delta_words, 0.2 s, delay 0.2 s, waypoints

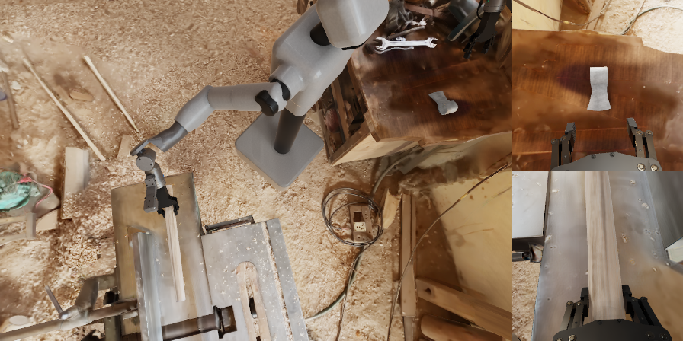R -354 1034 55, 15 67 -73, -98 0 -21, 40. L 830 810 643, 17 81 -56, -96 0 -29, 66. Camera 1079, 0 97 22, 100 0 0

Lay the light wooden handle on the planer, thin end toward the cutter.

R left 1 down 9 tipaway 1 close 40 L right 0 close 1
